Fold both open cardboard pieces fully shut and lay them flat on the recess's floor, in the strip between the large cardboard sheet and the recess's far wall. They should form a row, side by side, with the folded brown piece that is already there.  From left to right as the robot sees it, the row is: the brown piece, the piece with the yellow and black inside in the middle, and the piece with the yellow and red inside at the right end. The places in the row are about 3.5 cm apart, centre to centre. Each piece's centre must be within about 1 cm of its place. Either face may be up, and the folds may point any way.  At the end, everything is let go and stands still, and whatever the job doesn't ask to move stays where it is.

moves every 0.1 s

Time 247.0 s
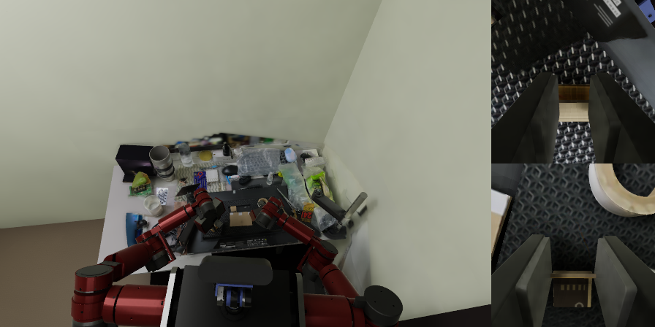C556 R530830389487595527590500544026e586770321 L473829369517598488441500419018e413772333

R501499498513500507500 L504508497
R504502495519500510506 L503506498
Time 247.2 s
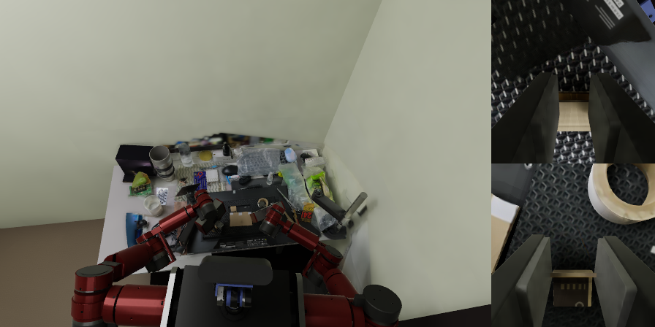C556 R530829389481590540590500544026e593776317 L474830368517598488441500419018e413773332

R505502494523500513500 L502504499
R507505491523500513500 L501504499e505505495
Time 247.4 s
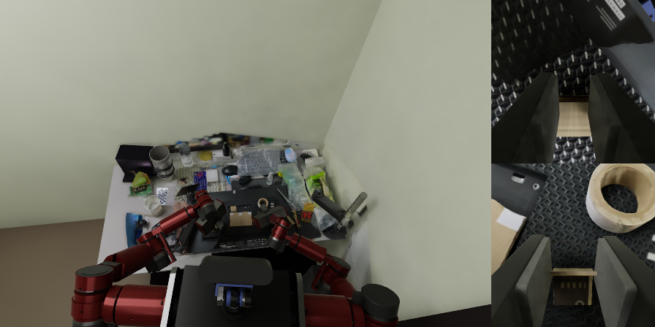C556 R530828389473578556590500544026e602785308 L474831368516598488441500419018e414773332

R507506490523501512500 L501504499e505505495
R506507491523501513500 L502502499
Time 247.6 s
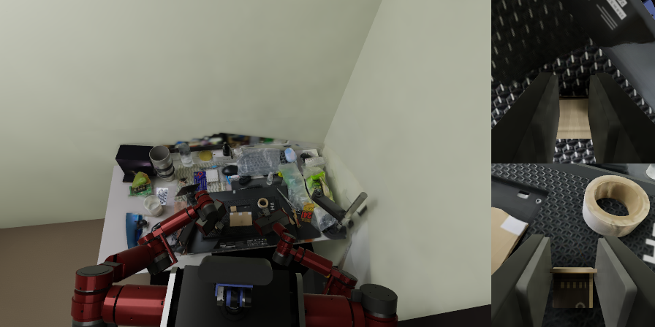C556 R530827388468567567590500543026e607790300 L474832368516598488441500419017e415774331

R505508491523500513500
R506510491519500509500 L500497500
